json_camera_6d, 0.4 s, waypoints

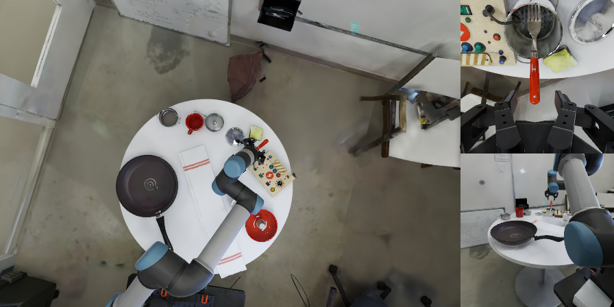R 131 -30 1346, 42 -29 86, -63 -77 4, 51. Camera 1508, 0 -5 -100
{"arm": {"position": [0.131, -0.030, 1.346], "rotation": [-0.652, 0.564, 0.506, -0.634, -0.772, 0.043], "gripper": 0.051}}

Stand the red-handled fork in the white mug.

{"arm": {"position": [0.161, -0.048, 1.396], "rotation": [-0.638, 0.581, 0.505, -0.654, -0.755, 0.042], "gripper": 0.051}}
